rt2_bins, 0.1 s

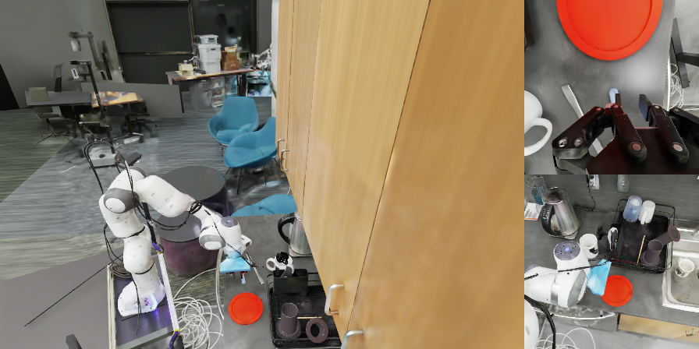R 396 -193 64, 7 -3 -100, -91 41 -8, 32. Camera 81 -1112 1205, 37 77 -51, 90 -43 0

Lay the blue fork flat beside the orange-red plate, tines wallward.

0 133 135 127 128 130 135 164
